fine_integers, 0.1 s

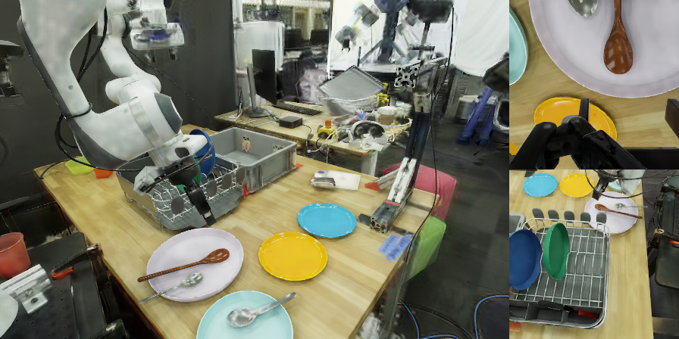R 457 13 127, 23 -26 -94, 23 95 -21, 72. Camera 237 -534 530, 50 75 -44, 81 -58 -6
45684,1278,12670,2956,28472,-3484,7177

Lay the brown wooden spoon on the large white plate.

45346,1333,14102,2961,28552,-3429,8817
